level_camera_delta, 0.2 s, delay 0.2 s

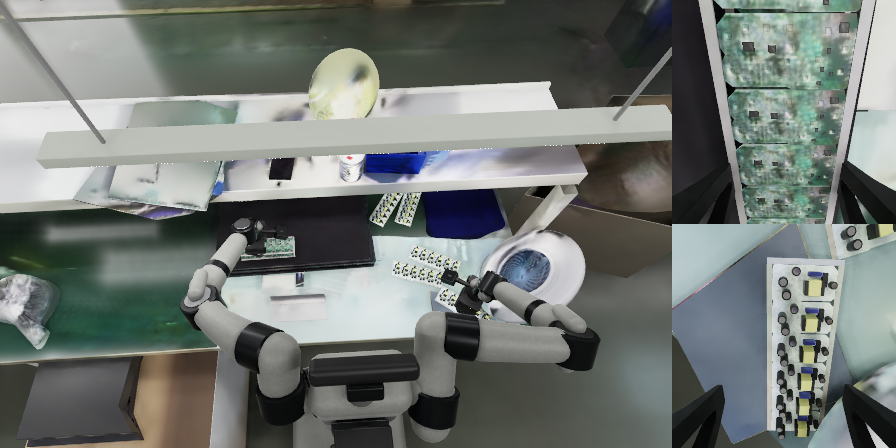R 410 1236 423, -9 100 4, 54 2 84, 74. L -270 1221 614, 1 100 0, 7 0 -100, 62. Camera 1323, 0 87 50, 100 0 0

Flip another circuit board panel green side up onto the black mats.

R506513499498501493501 L500505499500500499496
